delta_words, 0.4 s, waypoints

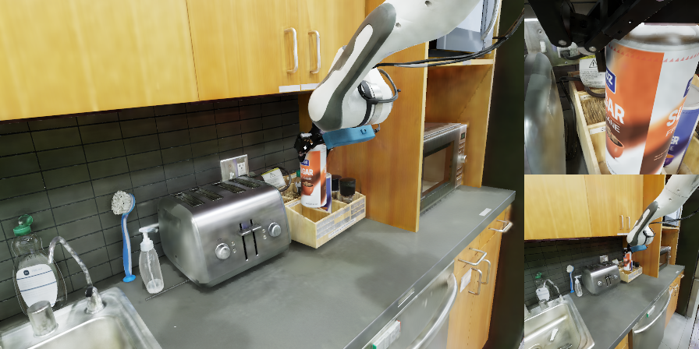R 133 207 910, -23 80 56, 92 -1 39, 77. Camera 481, -2 26 96, 100 8 0

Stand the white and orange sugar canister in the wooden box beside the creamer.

R left 16 down 14 away 21 cw 1 close 40
